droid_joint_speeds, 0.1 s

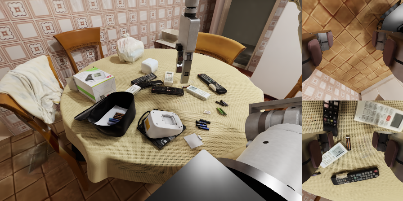R joints 47 57 104 45 -34 92 -71, 488 -585 69, 0 0 -100, 82 -58 0, 101. L joints -149 -74 112 -107 -69 149 -22, 439 433 -68, -8 -3 -100, -67 -74 7, 102. Torso joints 24. Base. Head -38 39. Camera 44 -36 451, 62 -48 -63, -61 -79 0

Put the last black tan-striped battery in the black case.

[0.00, 0.00, 0.00, 0.00, 0.00, 0.00, 0.03, 0.01, 0.00, 0.00, 0.00, 0.00, 0.00, 0.00, 0.00, 0.00, 0.000, 0.000, 0.000, 0.00, 0.00, 0.00]
